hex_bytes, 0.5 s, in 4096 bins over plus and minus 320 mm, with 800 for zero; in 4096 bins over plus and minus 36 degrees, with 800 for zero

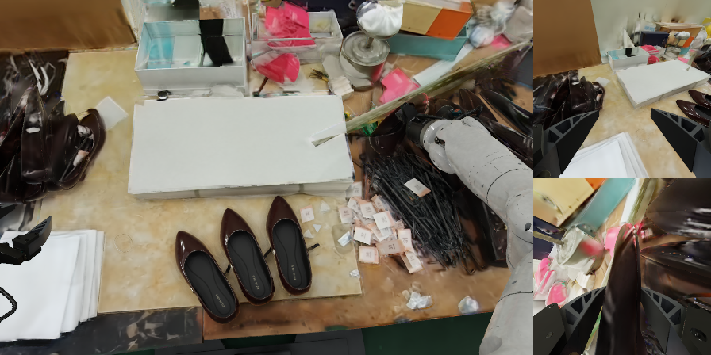R 360 844 538, -10 72 69, 63 58 -51, 47. L -445 663 220, 26 58 77, 95 -2 -31, 90. Camera 915, 0 91 41, 100 0 0

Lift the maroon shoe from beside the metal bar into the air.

8766E65F07F27FE7FEF50800800800800800800000
